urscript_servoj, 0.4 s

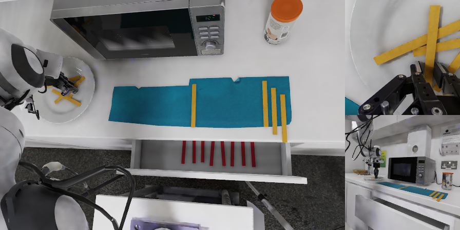R joints 10 19 22 -109 -8 126 85, 535 312 22, -1 -1 -100, 75 66 -1, 24. Camera 293 -198 714, 20 21 -96, 5 -98 -20
servoj([0.1724, 0.3299, 0.3843, -1.8948, -0.1475, 2.1987, 1.4762])
rq_move(185)

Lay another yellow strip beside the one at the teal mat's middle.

servoj([0.1740, 0.3302, 0.3831, -1.8949, -0.1498, 2.2017, 1.4762])
rq_move(254)
